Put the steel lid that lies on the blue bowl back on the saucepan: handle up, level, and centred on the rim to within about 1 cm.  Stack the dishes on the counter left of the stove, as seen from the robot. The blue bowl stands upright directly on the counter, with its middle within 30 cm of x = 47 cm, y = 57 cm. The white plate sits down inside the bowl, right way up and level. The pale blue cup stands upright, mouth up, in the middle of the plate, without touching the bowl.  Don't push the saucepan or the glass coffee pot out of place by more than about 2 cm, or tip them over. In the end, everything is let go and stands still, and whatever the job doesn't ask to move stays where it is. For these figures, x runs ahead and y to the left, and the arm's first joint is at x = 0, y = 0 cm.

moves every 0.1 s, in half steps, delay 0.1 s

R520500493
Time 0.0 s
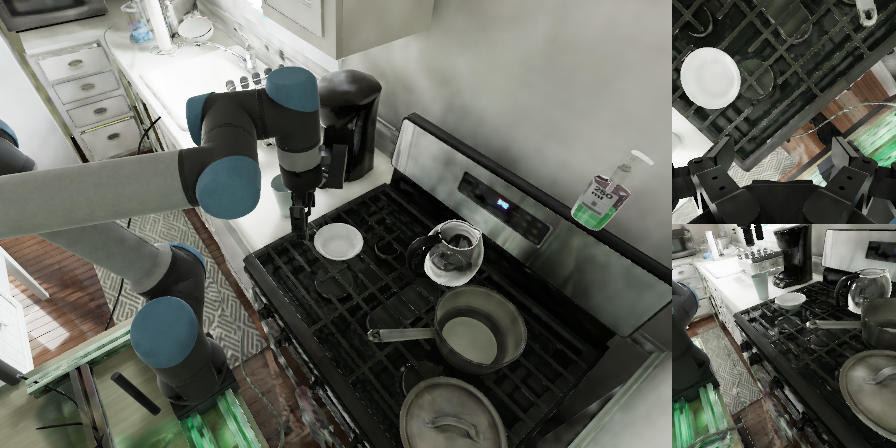C548 R482639383501600499490500400085

R572502472500502500500
R644508437500506500500
R705520391500508502500
R741538337500510502500
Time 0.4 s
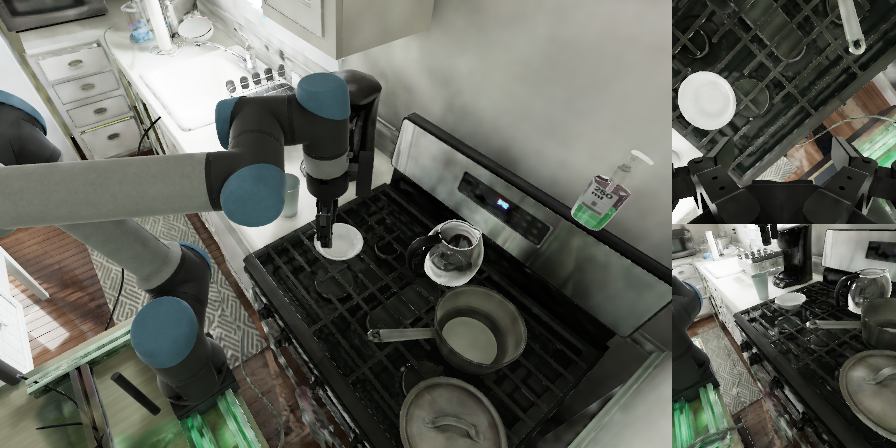C548 R504640373502600499487499401085

R658530380
R650544351502506502500
R648560315502506502500
R629556336
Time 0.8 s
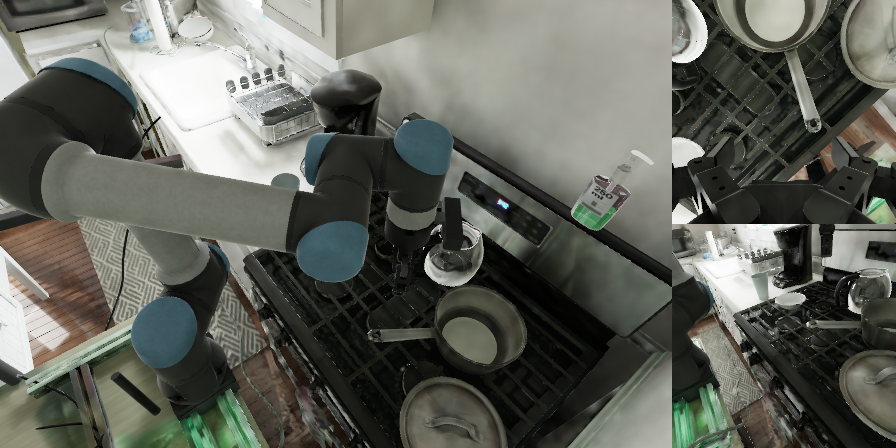C548 R532646350501600500484500401085

R592556343500506502500
R573554354
R570558348
R526530432
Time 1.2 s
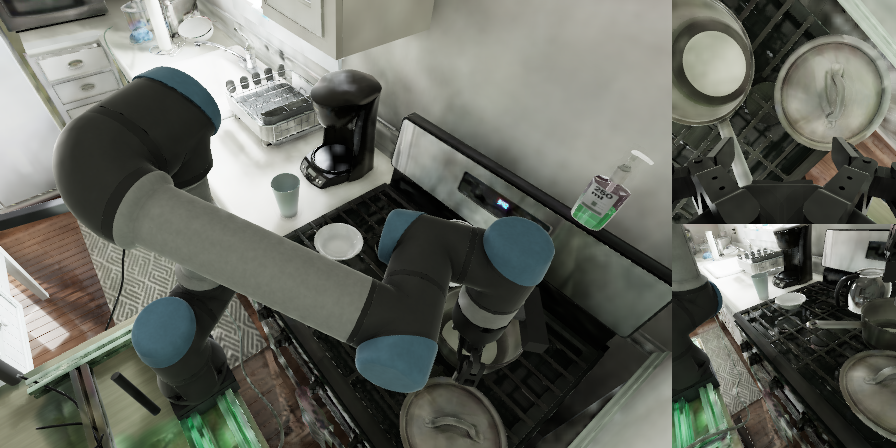C548 R551657319500600500480500402085

R503510482
hold
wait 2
R499532484502504500500
R497594448502508500500
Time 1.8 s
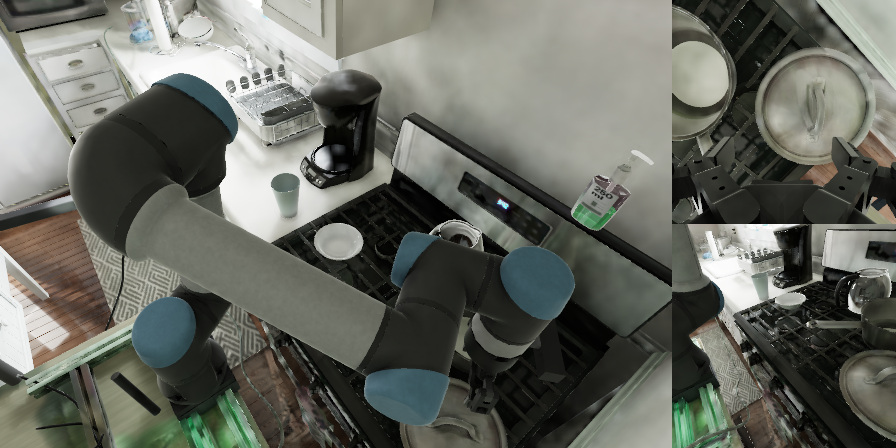C548 R553659313500600500480500402085

R489650417500512500500
R483640425500512500500
R486576461500506500500
R495522492
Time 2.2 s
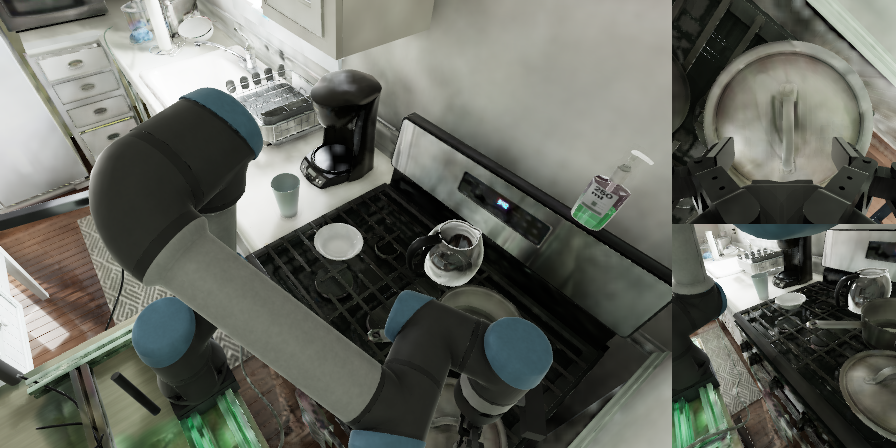C548 R552680301501600500474500403085

R498504502
R498504502
R498504502
R498504502
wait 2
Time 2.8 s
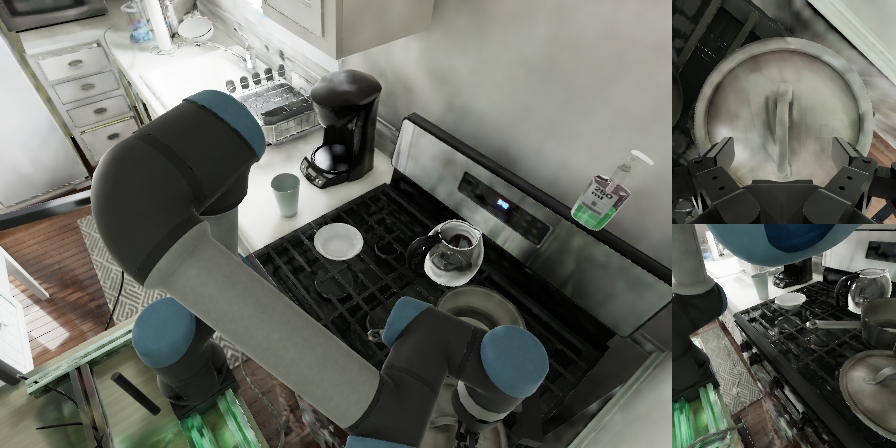C548 R551682301501600500474500403085

R500500500500500502460
R500500500500500502460
R500500500500500500460
R502500500500500498460
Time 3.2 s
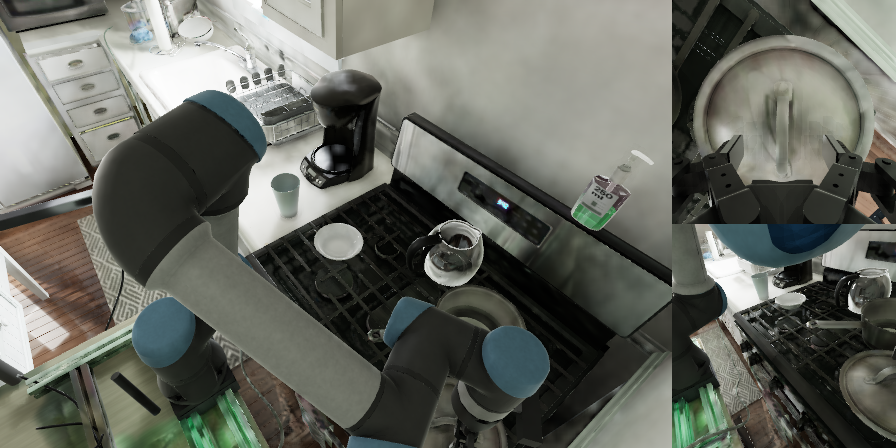C548 R551682301500600500474500403062

R502498500500500500460
R500498500500500500460
R500498500500500500465
R500500500500500500480
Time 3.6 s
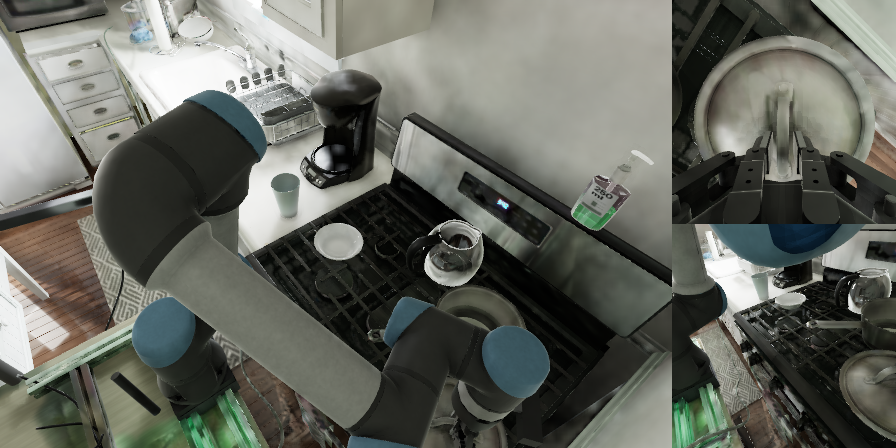C548 R551682301500600500474500403015

R500498500500500500490
R500498500500500500490
R502498500500500500490
hold
hold
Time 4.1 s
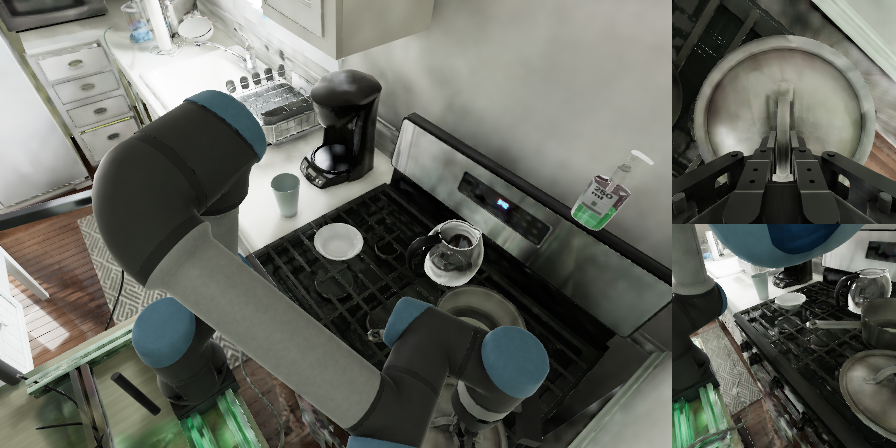C548 R551682301500600500474500403010

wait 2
R500484500
R500470500
R500434500
R500410498
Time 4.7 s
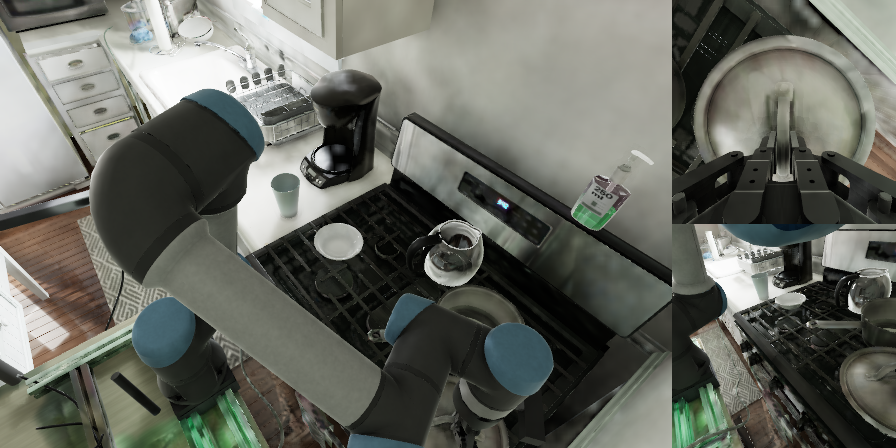C548 R551679301499600501474500403010

R502430498
R500468500
hold
hold
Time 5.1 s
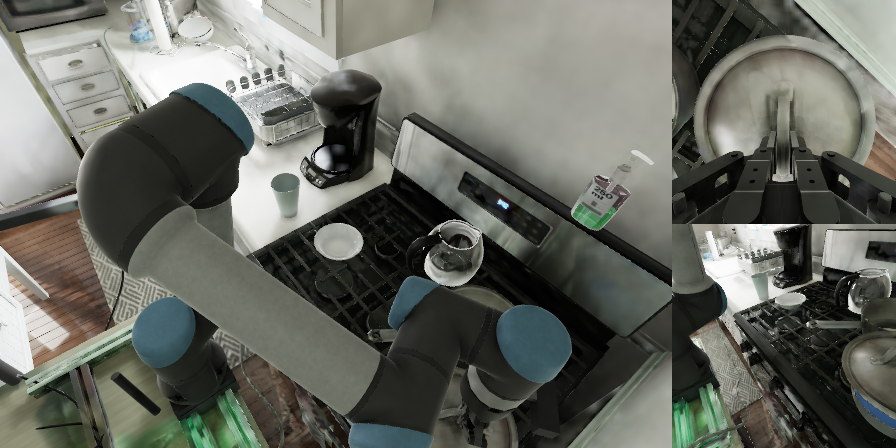C548 R551669301500600500474500403010

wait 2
R518500525
R564500594
R611504683
R628510753
R606516761
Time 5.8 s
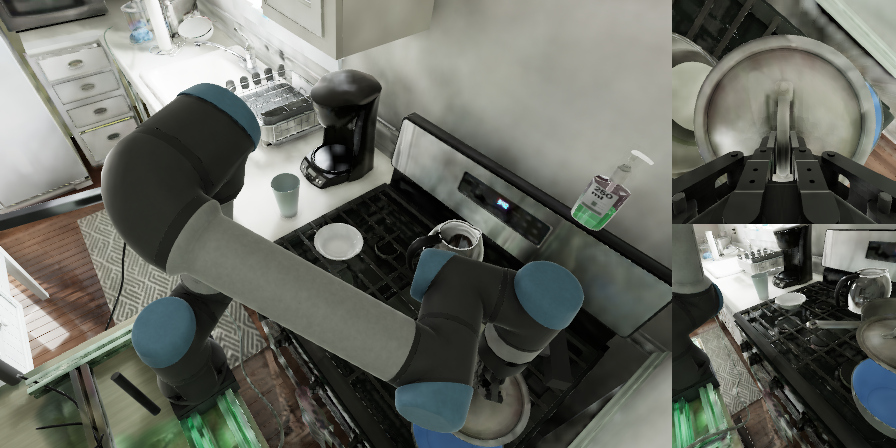C548 R564668322500600500474500403010

R566514697
R526510596
R506506524
R500504500
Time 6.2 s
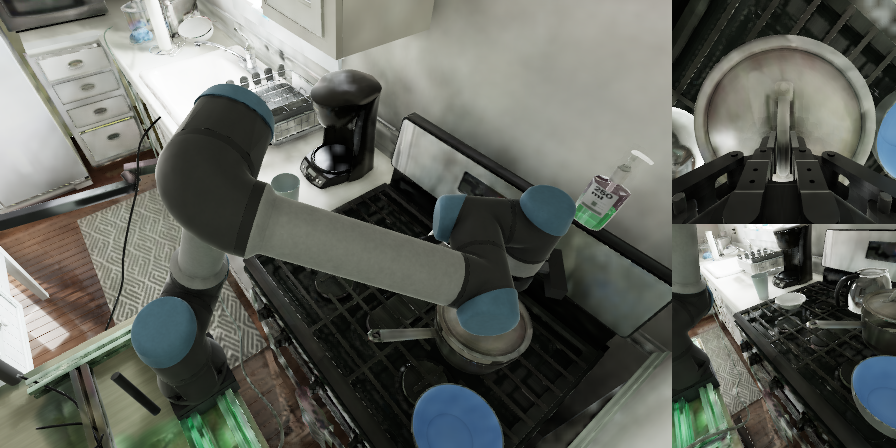C548 R575670353500600500474500403010

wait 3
R500508500
R500510500
R500514500
R500512500
R500514500
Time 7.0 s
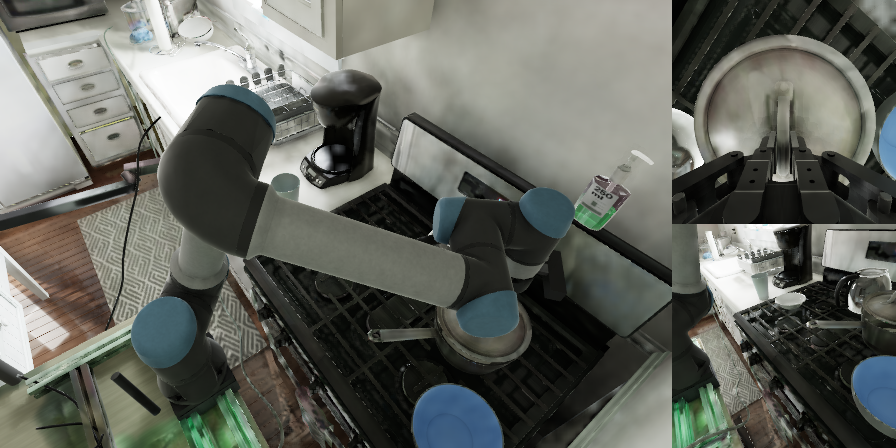C548 R576672353500600500474500403010

R498512500
R498512500
R498512500
R498510500
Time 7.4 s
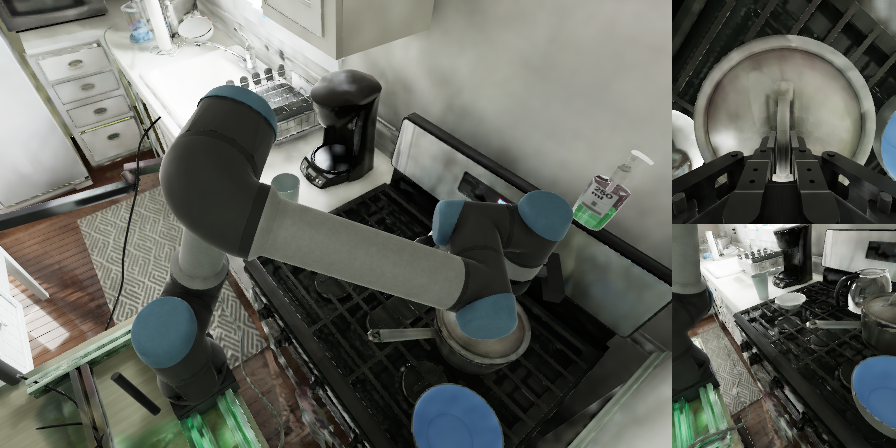C548 R576673353500600500474500403010

R498510500
R498510500
R498510500
R498510500
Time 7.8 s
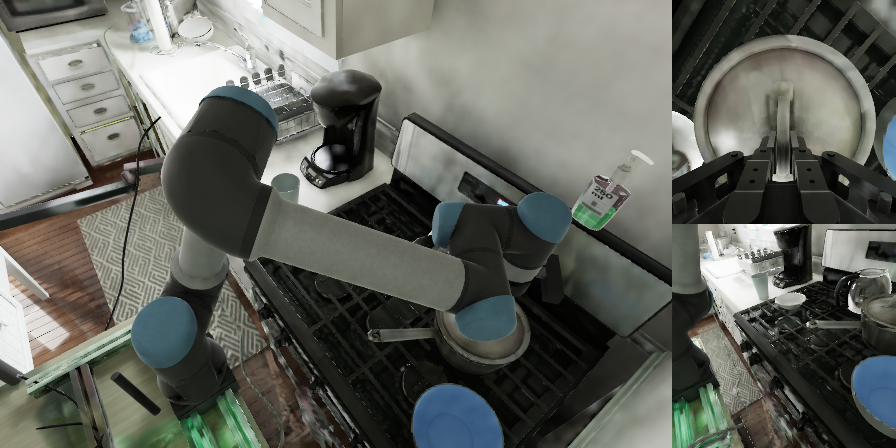C548 R576674353500600500474500403010

R498510500
R498510500
R498510500
R498510500
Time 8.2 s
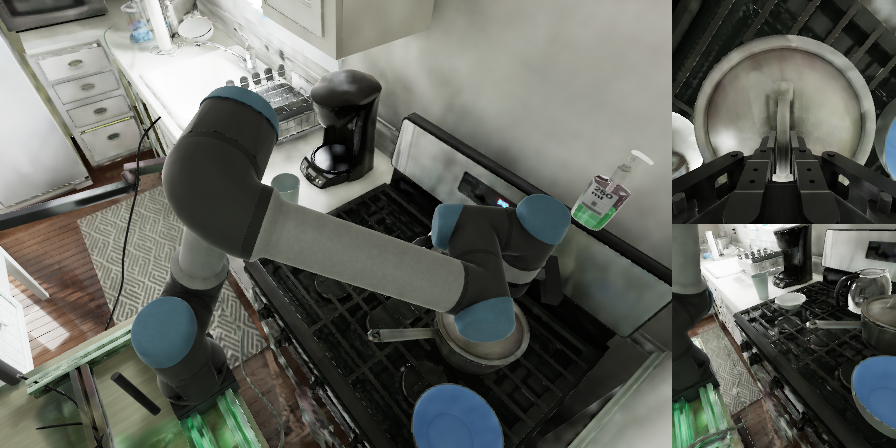C548 R576675353500600500474500403010

R498512500
R498510500
R498508500
R498504500
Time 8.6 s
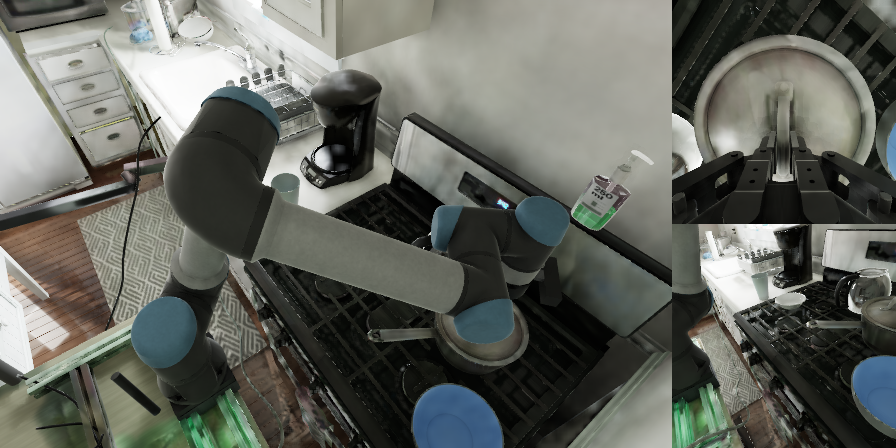C548 R576676353500600500474500403010

R498504500
hold
hold
R500500500500500500522
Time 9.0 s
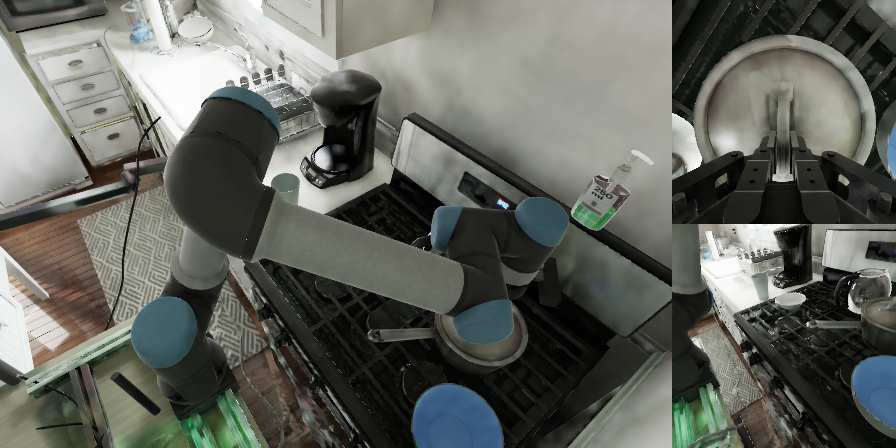C548 R576676353500600500474500403010

R500500500500500500522
R500500500500500500522
R500500500500500500513
R500468500
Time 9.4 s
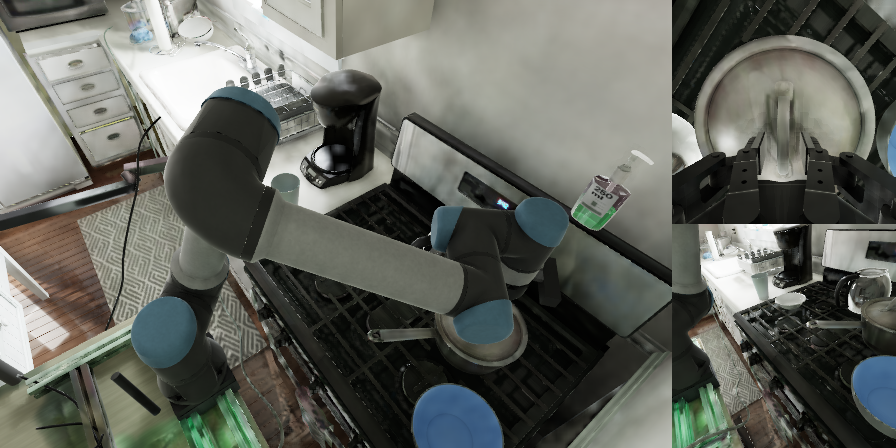C548 R576676353500600500474500403032

R500436500
R500398500
R500382500
R502414500
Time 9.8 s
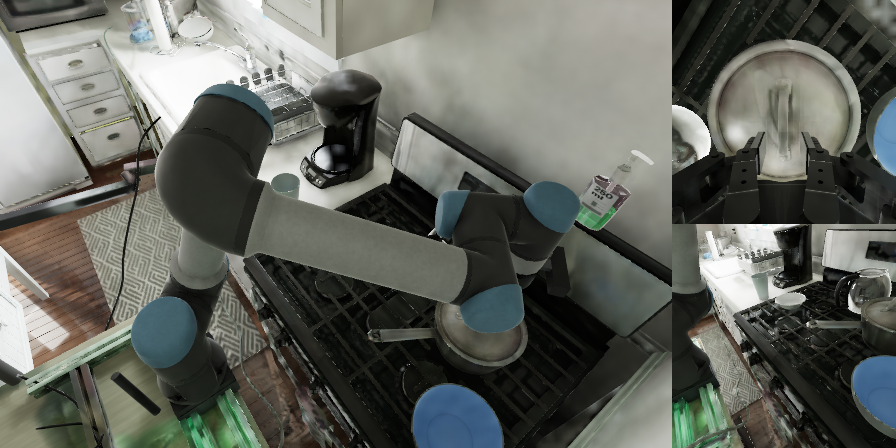C548 R575665353499600500474500403032

R502458500
R502490500
R502492500
R500492500
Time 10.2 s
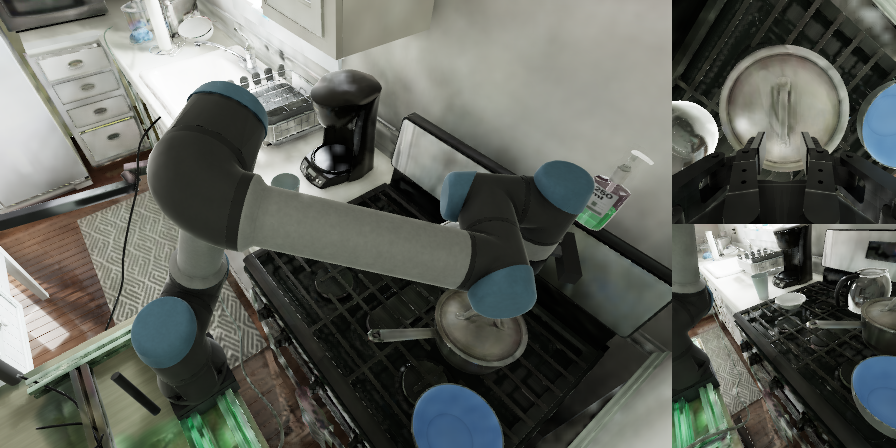C548 R575658353499600500474500403032

R500494500
R500494500
hold
hold
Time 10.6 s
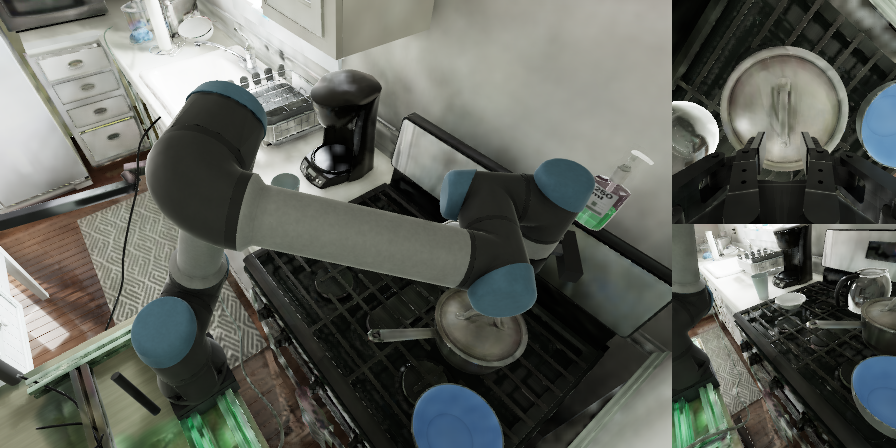C548 R575657353500600500474500403032

hold
R500500498
R499504492500496498500
R495508486500490498500
R489514477500484498500
R486518471500480498500
R482522463500474496500
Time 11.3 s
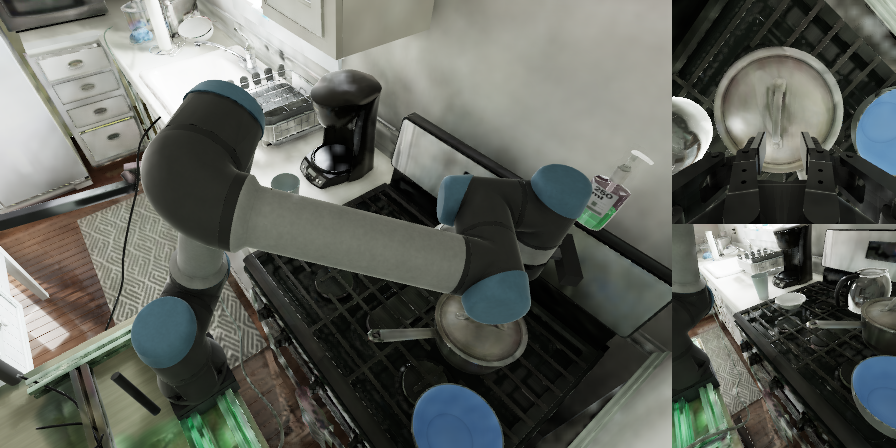C548 R575659350501600500481500402032

R479526457498470496500
R475530452498466496500
R471532450496462496500
R467534448498460496500
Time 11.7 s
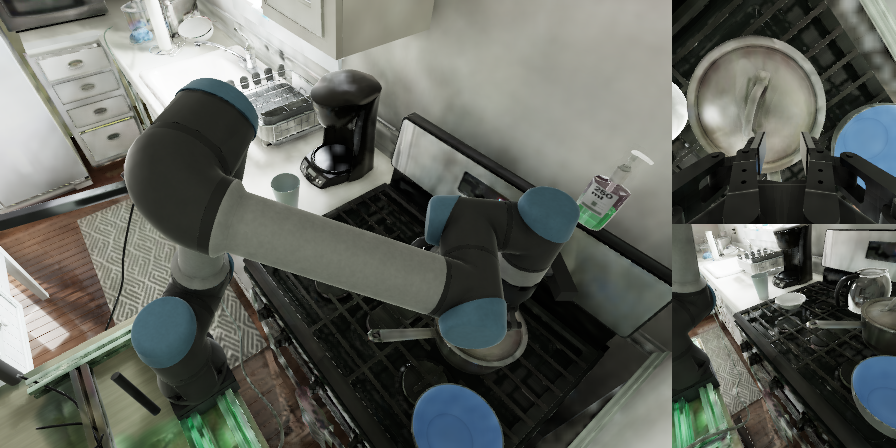C548 R571663342504600500500500400032

R463536446496458496500
R459538445496456496500
R455538445494454496500
R451540447494452496500
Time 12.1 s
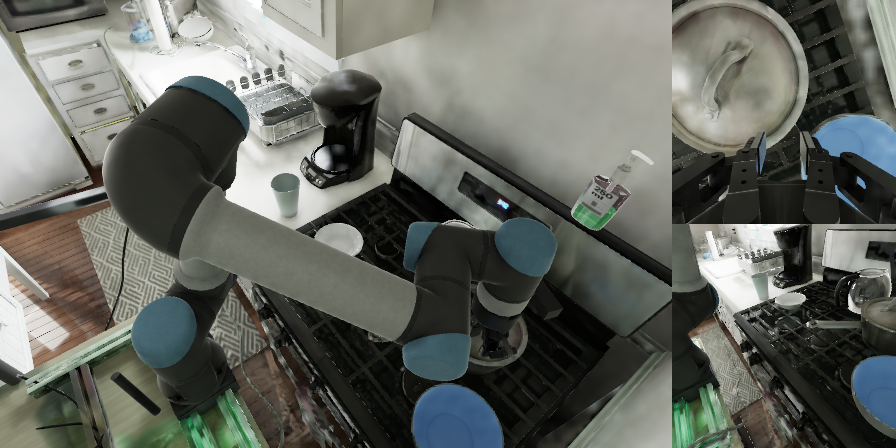C548 R564669332507600499527497404032

R449540449494452496500
R447540453492452496500
R445538454492454496500
R445538458492456498500
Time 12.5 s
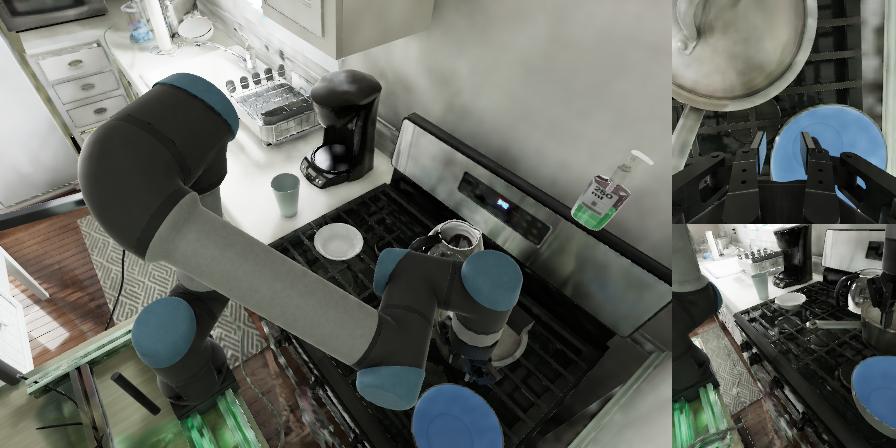C548 R554676322511599497558491419032

R444536460492458498500
R446536467490458497500
R448534469490460497500
R451530475492464499500
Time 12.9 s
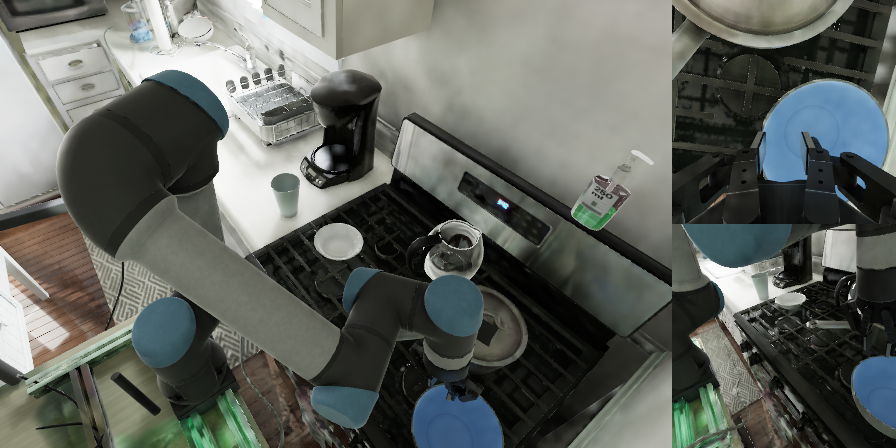C548 R545682315514599495577486438032

R455528477492468499500
R459524481494472500500
R465522486494474500500
R471518490496480500500
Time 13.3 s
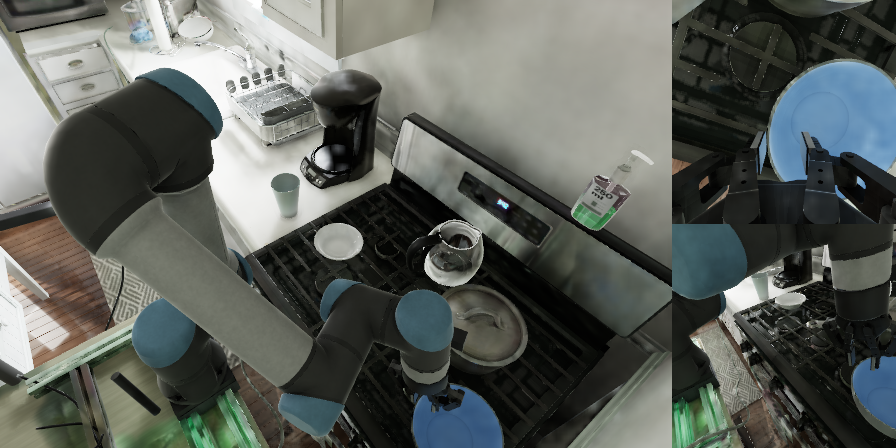C548 R539686311516599494586483452032

R476514493496486500500
R484510495498492500500
R492506499
R496506502
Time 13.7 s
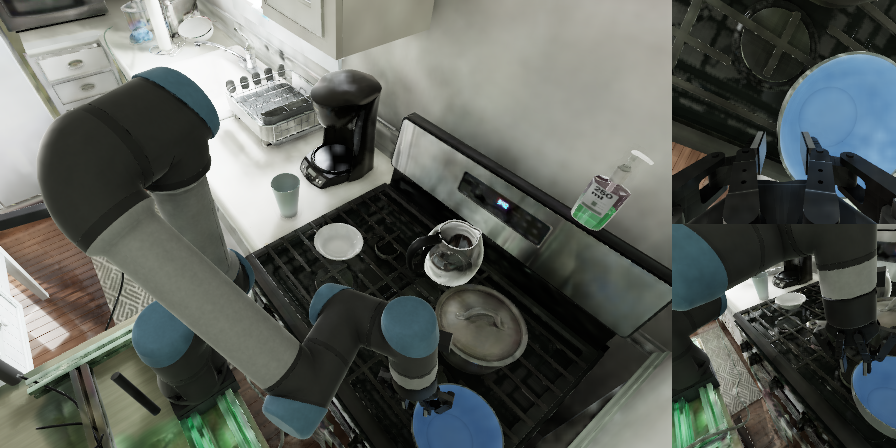C548 R535688310517598493590482460032

R496504502
R496504502
R496504502
R498504500
hold
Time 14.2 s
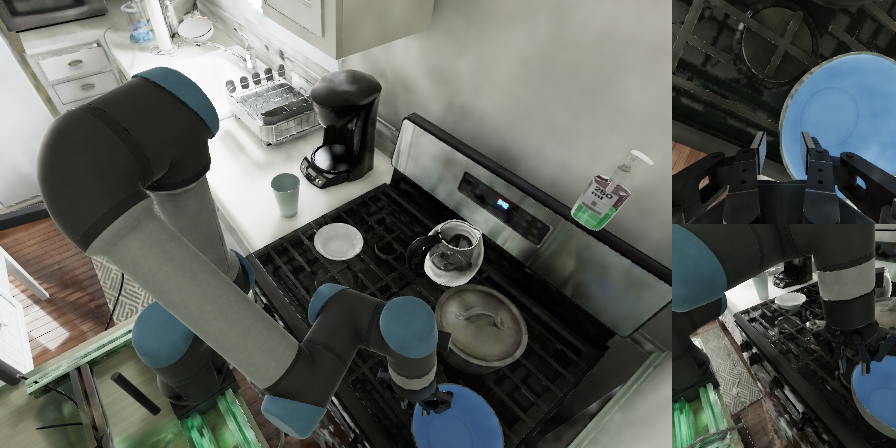C548 R535688310517598493590482461032

R502520498
R504554498
R504568496
R502546498
R500516500
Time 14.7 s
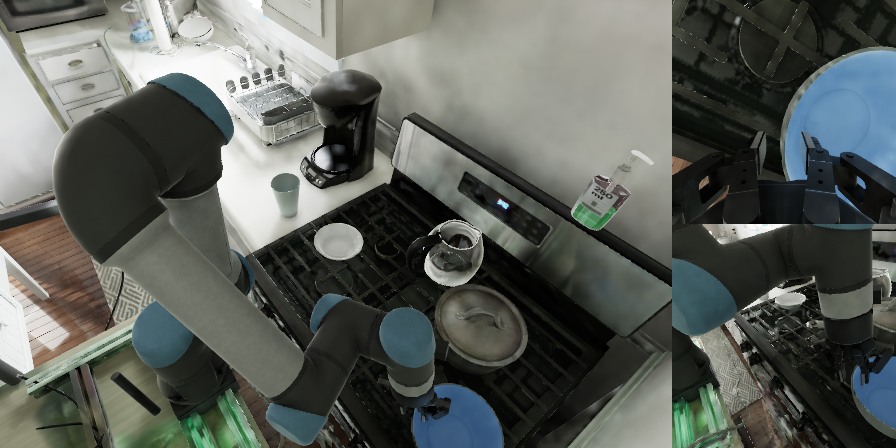C548 R536696309517598493590482461032

hold
hold
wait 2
R500500500500500500469
R500500500500500500469
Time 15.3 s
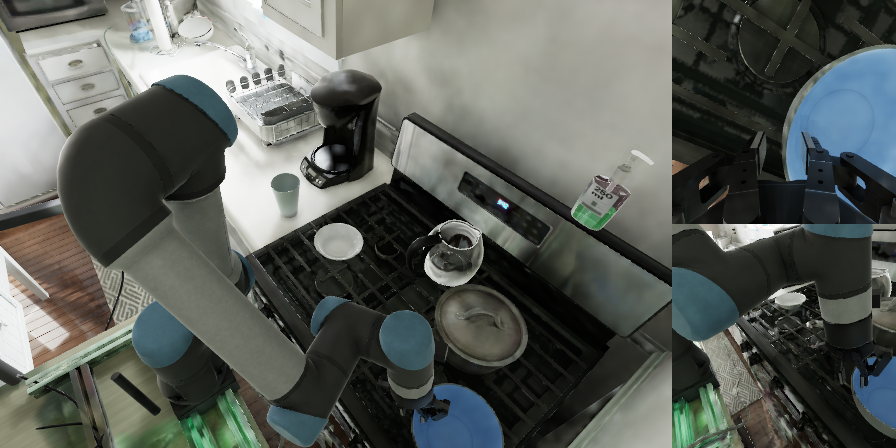C548 R535697309517598493590482461031

R500500500500500500469
R500500500500500500484
hold
R500498500500500500495
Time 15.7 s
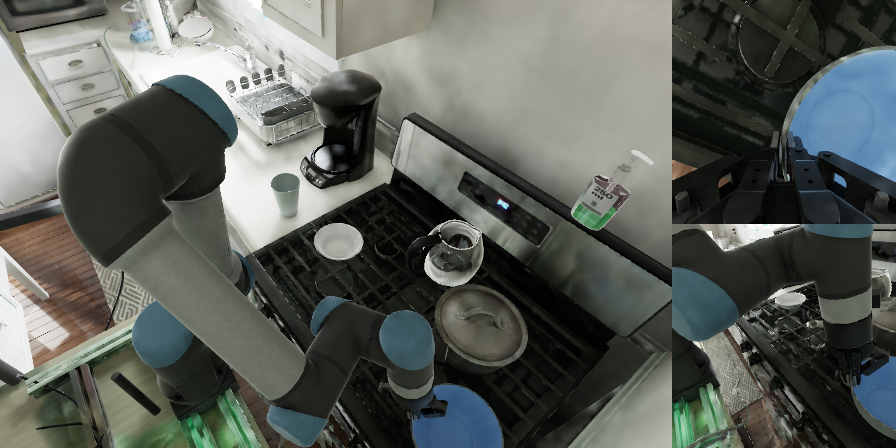C548 R535697309517598493590482461005

R500484500500500500495
R500470500
R502430500
R504400498
R504378498
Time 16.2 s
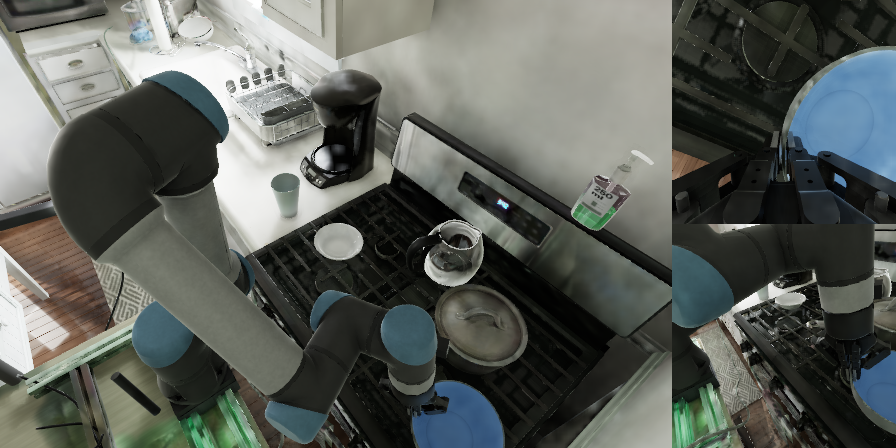C548 R535687310516598493590483461005

R504378498
R504378498
R504378498
R502378498
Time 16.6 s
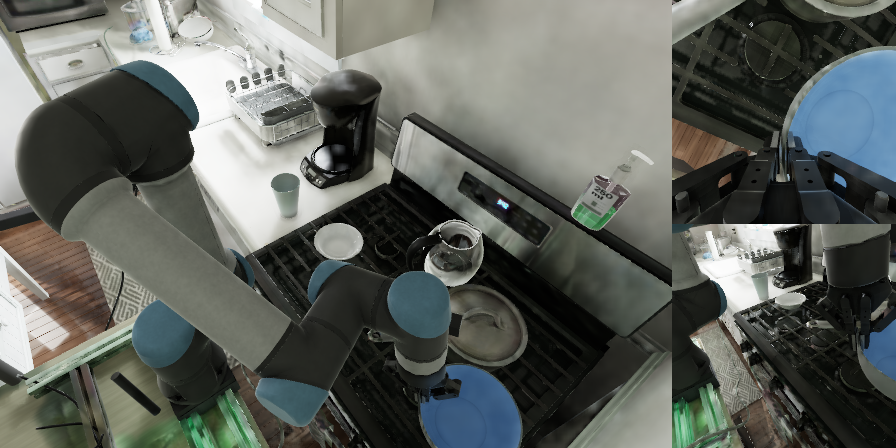C548 R535669310516599493590483461005

R502378498
R502376498
R502376498
R502418498
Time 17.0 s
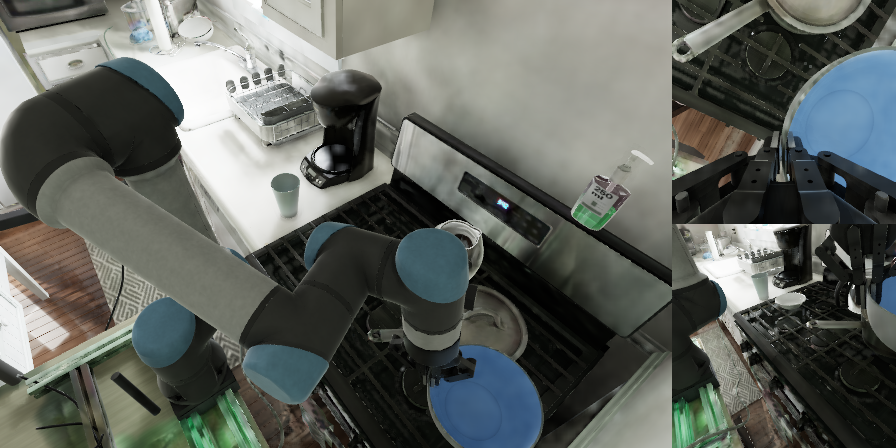C548 R535646310516599493590483461005

R502462498
R502492498
R500494498
R500494498
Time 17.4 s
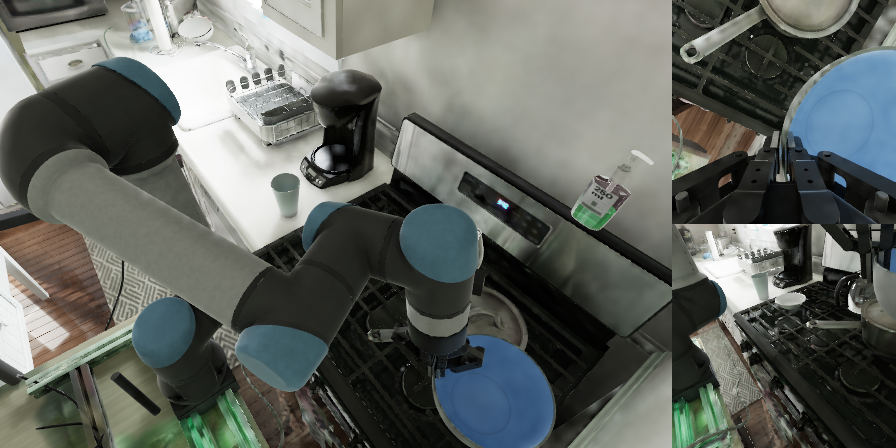C548 R536641310516598493590482461005

hold
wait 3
R501500508500498500495
R508504529500490500495
R516508561500478502495
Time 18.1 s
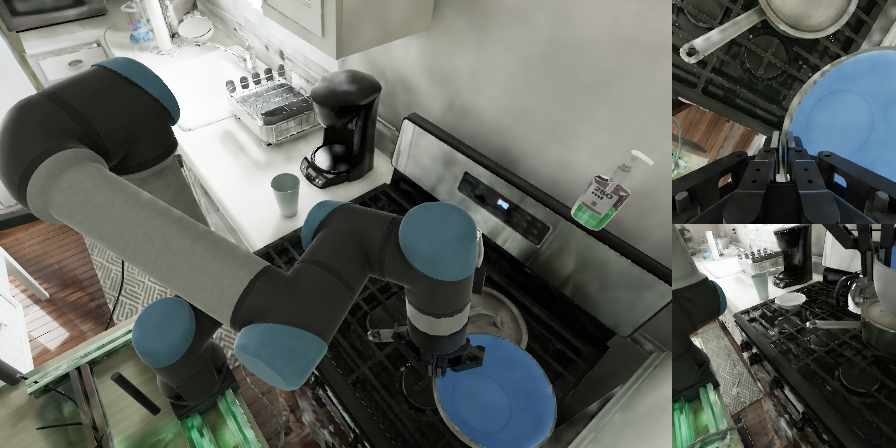C548 R536641310517598493590482461005

R524514598500464502495
R526520632500452502495
R524524662500442502495
R514530689500434502495
